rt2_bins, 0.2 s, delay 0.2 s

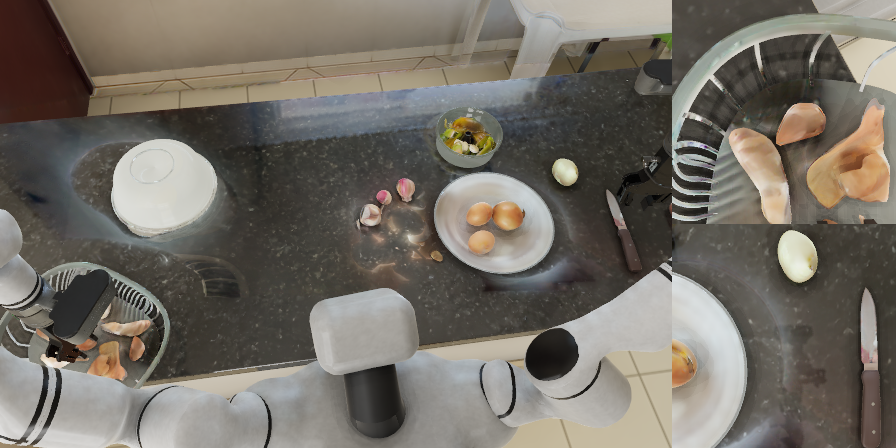R 273 -478 163, 0 -1 -100, -12 -99 1, 32. L 200 440 35, -1 1 -100, -89 46 1, 27. Camera -137 69 883, 52 -7 -85, -13 -99 0

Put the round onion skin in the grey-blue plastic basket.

0 128 128 128 128 128 128 0 128 131 140 128 128 128 139
